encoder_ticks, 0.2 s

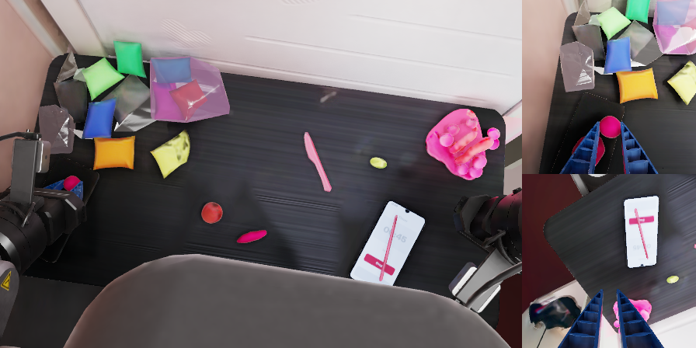R joints -37 -80 61 -118 115 -63 -11, 270 -292 132, 2 4 -100, 44 90 4, 16. L joints 29 22 -3 -116 -156 -43 -94, 257 303 54, 58 -5 -81, 5 -99 9, 25. Camera 140 -14 941, 20 3 -98, 16 -99 0
1625,1135,2740,701,3360,1335,1928,16,2375,2298,2017,726,275,1562,983,25

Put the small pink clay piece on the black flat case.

1625,1135,2740,701,3360,1335,1928,18,2359,2292,2006,774,280,1595,994,0
